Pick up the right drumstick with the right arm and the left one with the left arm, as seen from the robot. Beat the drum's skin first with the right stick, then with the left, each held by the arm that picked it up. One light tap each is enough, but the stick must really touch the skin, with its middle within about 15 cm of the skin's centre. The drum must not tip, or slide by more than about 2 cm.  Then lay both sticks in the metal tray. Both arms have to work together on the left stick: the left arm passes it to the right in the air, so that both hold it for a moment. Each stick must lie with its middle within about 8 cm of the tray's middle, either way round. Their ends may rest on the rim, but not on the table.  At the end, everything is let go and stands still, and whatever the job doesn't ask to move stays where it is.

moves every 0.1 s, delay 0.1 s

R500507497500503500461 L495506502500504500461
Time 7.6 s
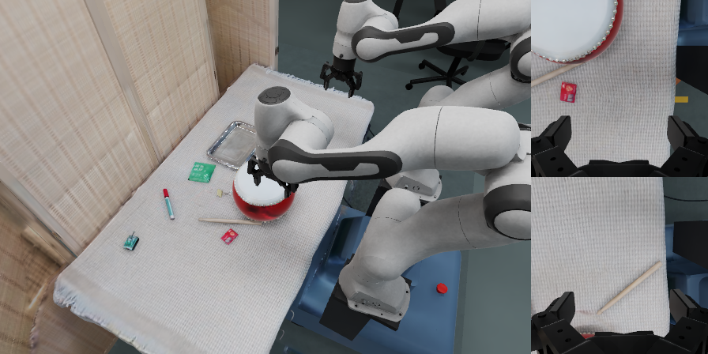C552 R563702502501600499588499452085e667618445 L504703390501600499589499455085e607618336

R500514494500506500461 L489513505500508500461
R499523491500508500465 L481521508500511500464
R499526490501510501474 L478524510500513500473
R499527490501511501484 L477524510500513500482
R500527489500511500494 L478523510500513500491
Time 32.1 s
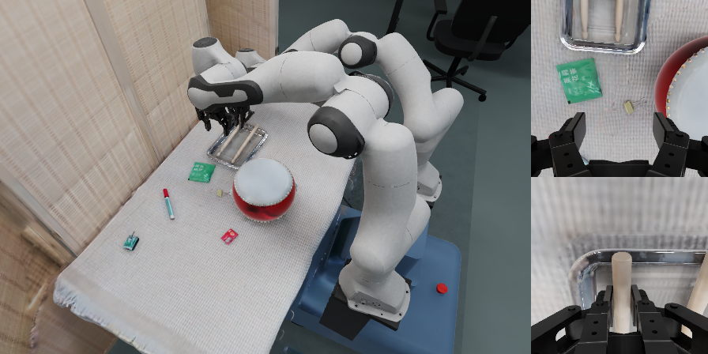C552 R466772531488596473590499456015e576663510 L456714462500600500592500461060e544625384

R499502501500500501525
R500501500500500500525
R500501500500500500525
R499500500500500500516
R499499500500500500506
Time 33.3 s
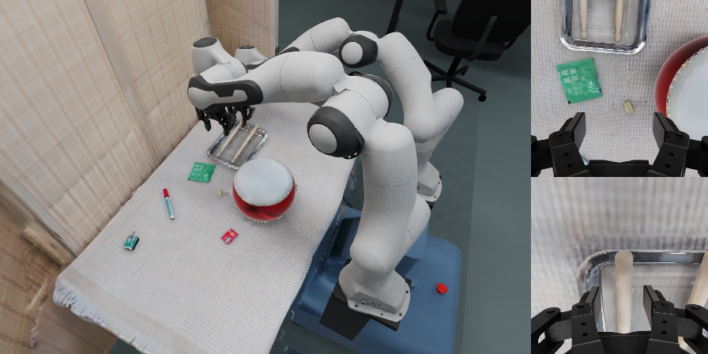C552 R466767534487596474590500456040e577661510 L456714462500600500592500461060e543625384

R505446504
R504448500
R502462498
R501473499
R501490500
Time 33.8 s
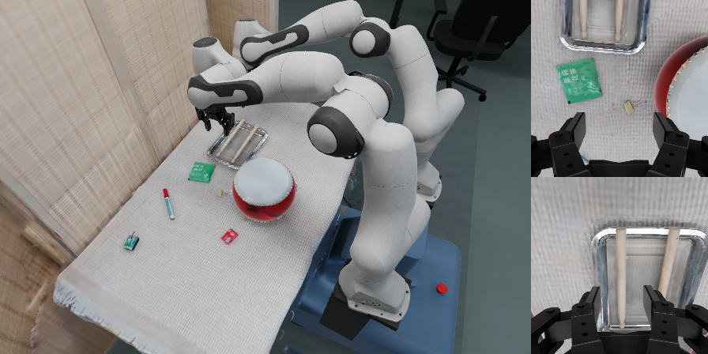C552 R467742535487596474590500456040e582650507 L456714462500600500592500461060e543625384

R501497500
hold
hold
hold
hold
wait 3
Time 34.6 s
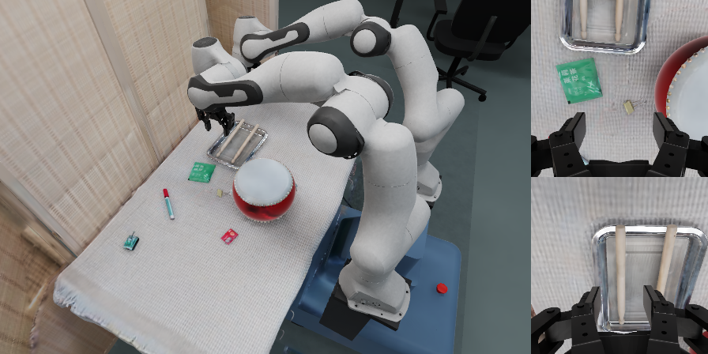C552 R468741536488596473590499456040e582649507 L456714462500600500592500461060e543625384

hold
hold
hold
hold
hold
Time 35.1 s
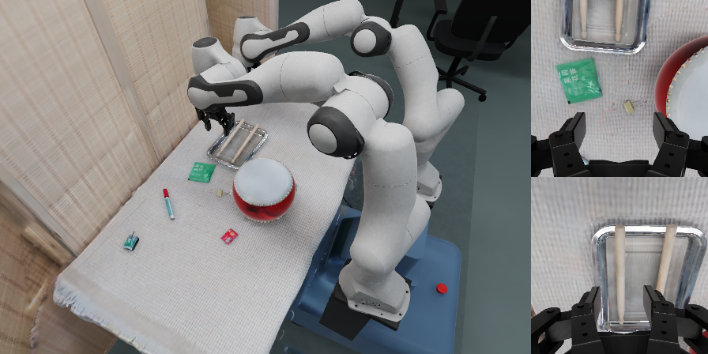C552 R468741536487596473590499456040e583649507 L456714462500600500592500461060e543625384

hold
hold
hold
hold
hold
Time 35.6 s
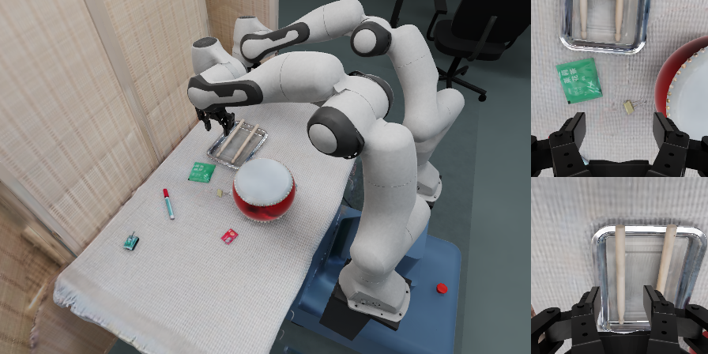C552 R468741535487596473590499456040e583649507 L456714462500600500592500461060e543625384

done
